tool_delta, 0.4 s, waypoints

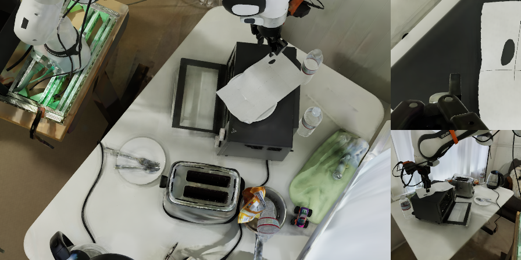R 223 1185 656, 7 100 -7, 64 -10 -76, 51. Camera 1449, 0 95 31, 100 0 0

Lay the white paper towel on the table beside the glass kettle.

R503507506500498505501
